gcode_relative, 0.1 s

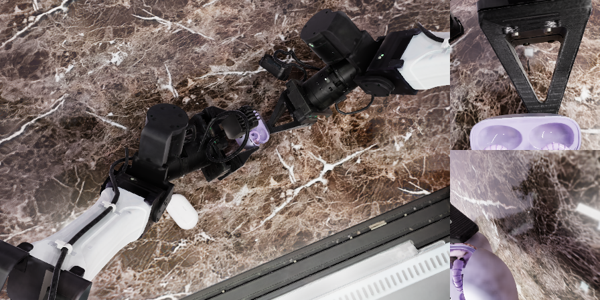R 257 -53 45, -13 81 -57, -3 -58 -81, 0. L 264 1 52, 9 -86 -50, -100 -9 -2, 65. Camera 124 88 753, 17 -7 -98, -38 -93 0

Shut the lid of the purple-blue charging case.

T1 G91 G1 X0.6 Y1.4 Z1.8 A0.2 B-0.2 C0.0 S0.0
T2 G91 G1 X0.0 Y0.0 Z0.0 A0.0 B0.0 C0.0 S59.9
